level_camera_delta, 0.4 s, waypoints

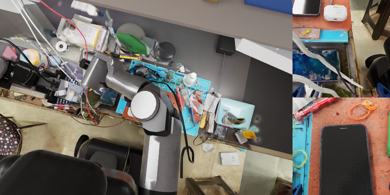R 2 869 116, 59 79 -18, -30 1 -95, 91. L -288 816 114, 79 56 -27, -28 -6 -96, 72. Camera 942, 1 99 12, 100 -1 0

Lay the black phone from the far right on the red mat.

done
